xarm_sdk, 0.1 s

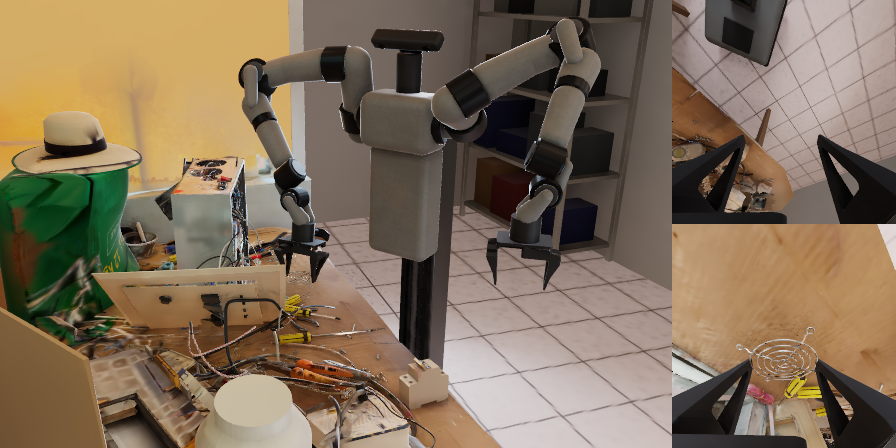R 256 -158 40, 16 3 -99, -16 99 0, 77. L 239 392 170, 0 0 -100, -37 93 0, 89. Base. Camera 1386 792 713, -75 -56 -34, -60 80 0
right.set_servo_cartesian([256.0, -157.9, 40.3, -179.9, 9.4, -170.8])
right.set_gripper_position(723)
left.set_servo_cartesian([239.2, 391.8, 170.3, 179.8, 0.1, -158.1])
left.set_gripper_position(841)
base.move(0.0, 0.0, 0.0)

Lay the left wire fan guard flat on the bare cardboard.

right.set_servo_cartesian([255.0, -167.8, 27.3, -180.0, 10.0, -171.8])
right.set_gripper_position(337)
left.set_servo_cartesian([239.1, 391.7, 170.5, 179.9, 0.0, -158.1])
base.move(0.0, 0.0, -0.1)
